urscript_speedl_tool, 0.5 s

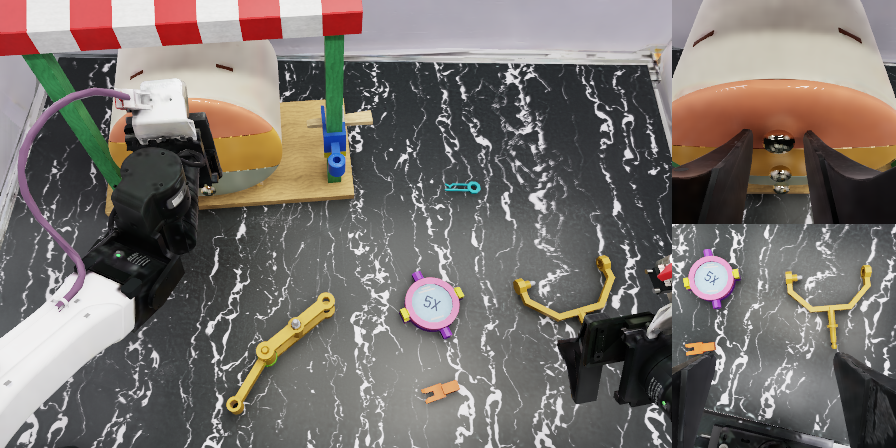R 293 618 173, -15 57 81, 98 0 18, 89. L -192 623 441, -10 13 99, 100 0 10, 38. Camera 853, 0 90 44, 100 0 0

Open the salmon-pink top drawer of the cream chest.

speedl(in_tool([0.000, 0.000, 0.000, 0.00, 0.00, 0.00]), a=5) # right
rq_move(0) # right
speedl(in_tool([0.000, 0.001, -0.007, 0.00, -0.01, -0.01]), a=5) # left
rq_move(255) # left
